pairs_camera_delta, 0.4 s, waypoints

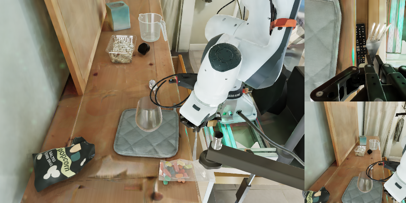R 148 90 776, -2 54 84, 100 -3 4, 9. Camera 610, 0 -75 -67

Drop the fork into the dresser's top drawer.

position x=+2 y=+0 z=+3 rotation rx=-0.3 ry=+0.6 rz=+0.2 grip=-9
